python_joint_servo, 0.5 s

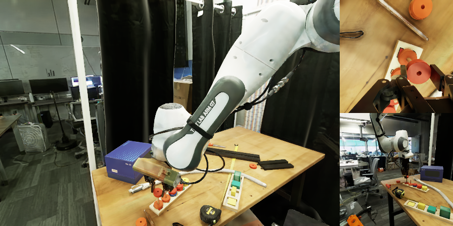R joints 4 13 11 -133 -7 158 85, 556 153 81, 20 6 -98, 89 41 20, 36. Camera 137 472 527, 70 -66 -27, -70 -72 -5
arm.servo_j([0.070, 0.235, 0.191, -2.320, -0.115, 2.757, 1.486])
arm.gripper.move(0.036)

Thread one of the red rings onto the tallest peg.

arm.servo_j([0.070, 0.260, 0.189, -2.300, -0.117, 2.746, 1.486])
arm.gripper.move(0.001)
